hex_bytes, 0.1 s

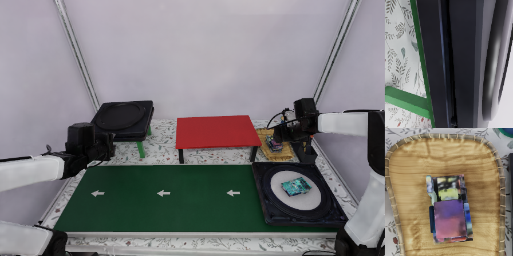R 383 552 649, -2 77 63, 100 0 3, 78. L -325 496 583, 10 42 90, 5 -91 42, 40. Camera 667, -1 60 80, 100 2 0

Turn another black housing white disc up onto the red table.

8008008008008008001CB80D8098237FD8307EB8E3
